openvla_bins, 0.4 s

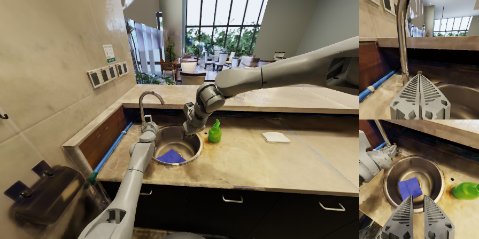R 38 100 688, -19 53 83, 91 -22 35, 35. L -209 23 884, -19 -26 95, 98 -11 16, 0. Base. Camera 591, 0 -84 -54

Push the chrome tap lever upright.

128 128 128 128 128 128 77 128 125 130 129 128 128 0 128 128 128
